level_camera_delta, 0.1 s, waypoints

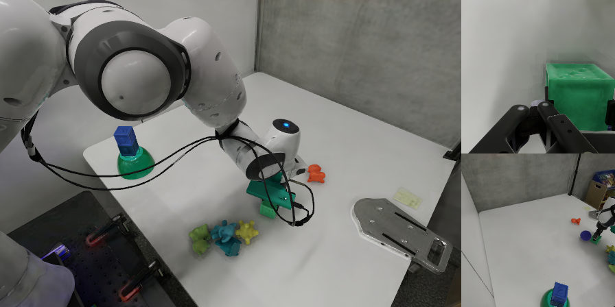R 140 691 479, 0 100 0, -89 0 45, 48. Camera 723, 0 68 73, 100 0 0

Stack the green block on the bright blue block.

R498498498500501500459
